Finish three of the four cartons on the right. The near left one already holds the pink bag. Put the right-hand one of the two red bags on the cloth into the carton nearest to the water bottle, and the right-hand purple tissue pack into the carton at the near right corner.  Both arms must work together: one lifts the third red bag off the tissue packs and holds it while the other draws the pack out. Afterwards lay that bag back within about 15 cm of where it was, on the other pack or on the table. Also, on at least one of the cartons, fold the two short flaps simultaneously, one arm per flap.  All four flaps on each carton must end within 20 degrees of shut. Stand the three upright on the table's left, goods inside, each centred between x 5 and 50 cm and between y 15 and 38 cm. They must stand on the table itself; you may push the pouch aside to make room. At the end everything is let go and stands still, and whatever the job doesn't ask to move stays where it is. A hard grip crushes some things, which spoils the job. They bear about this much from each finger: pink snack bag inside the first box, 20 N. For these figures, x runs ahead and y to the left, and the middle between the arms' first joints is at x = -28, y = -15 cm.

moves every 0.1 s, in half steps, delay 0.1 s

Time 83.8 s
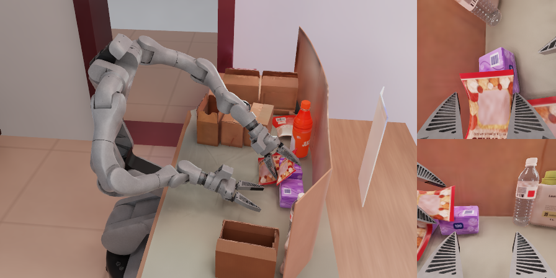C534 R553798580594528482482500402118e404749550 L585788612564567462432572513113e492705715

L498504500500500502493
L496504498500500502493
L496504498500500500493
L498502500500500500493
L500502502500500500493
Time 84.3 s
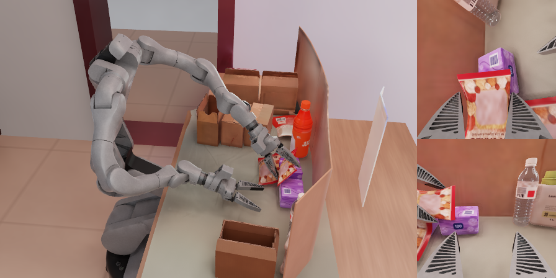C534 R553798580594528482482500402118e404750550 L584789612563567461432572513101e492705714

L500500502500500500493
L500500500500500500493
L500500500500500500493
L500500500500500500493
L500500500500500500495
